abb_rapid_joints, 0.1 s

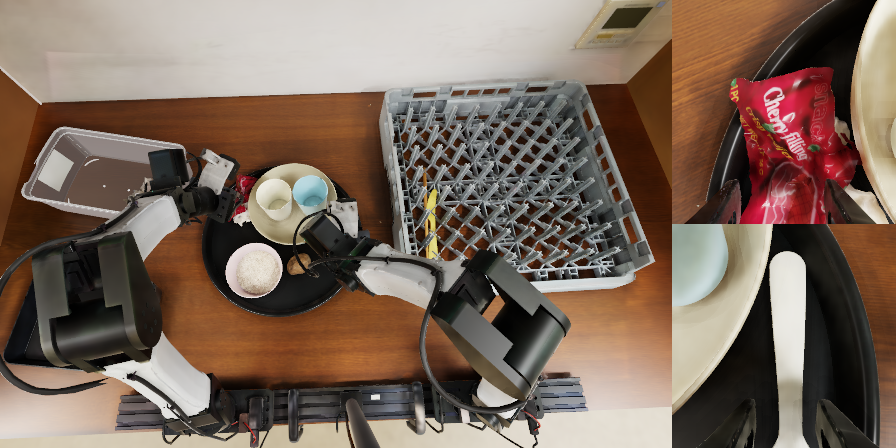R joints 46 112 59 -11 24 38, 339 3 31, 58 1 -82, 4 -100 2, 31. L joints 10 112 64 -14 22 31, 440 253 51, 48 -32 -81, -47 -88 6, 41. Camera 69 27 794, 37 -1 -93, -4 -100 0
T_ROB_R: MoveAbsJ [45.6,112.1,59.0,-10.9,24.4,37.6], vmax, fine, tool0;
T_ROB_R: g_MoveTo 31.1;
T_ROB_L: MoveAbsJ [9.7,112.2,64.0,-14.1,22.2,31.2], vmax, fine, tool0;
T_ROB_L: g_MoveTo 41.1;

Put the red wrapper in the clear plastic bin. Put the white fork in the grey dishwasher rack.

T_ROB_R: MoveAbsJ [45.0,113.5,58.5,-8.9,23.6,36.2], vmax, fine, tool0;
T_ROB_R: g_MoveTo 31.7;
T_ROB_L: MoveAbsJ [9.5,114.2,63.7,-11.8,21.9,31.0], vmax, fine, tool0;
T_ROB_L: g_MoveTo 40.0;
